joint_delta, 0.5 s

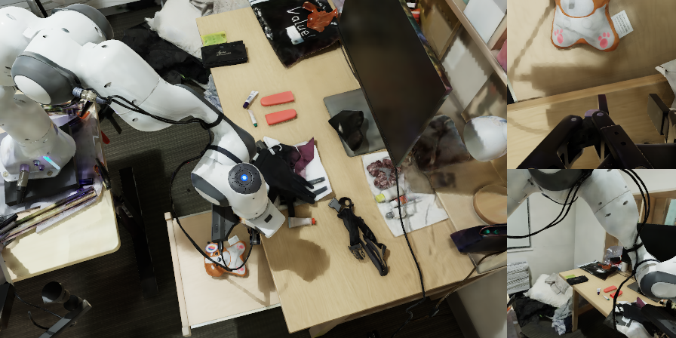R joints -32 43 -8 -102 14 146 -35, 511 -426 79, 5 0 -100, 24 97 1, 43. Camera 400 -790 1202, 13 43 -89, 95 -31 -1

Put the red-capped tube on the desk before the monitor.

R538604490676486444574501
